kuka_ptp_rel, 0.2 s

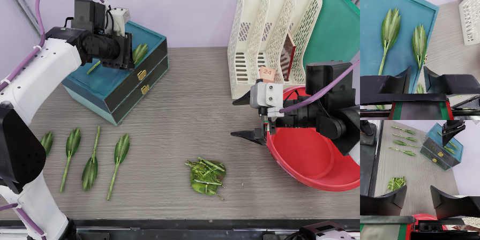R joints 12 68 57 -33 -57 -59, 268 -119 244, 21 90 -37, 94 -9 33, 72. L joints -11 112 101 -35 8 0, 498 183 188, 64 -28 -71, -29 -95 11, 33. Camera -7 4 707, 50 2 -86, 1 -100 -2

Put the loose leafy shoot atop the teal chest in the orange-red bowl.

R: GRIP(72.2)
L: PTP_REL {A1 -0.04, A2 -0.25, A3 -0.58, A4 0.42, A5 -0.30, A6 -0.24}
L: GRIP(19.9)
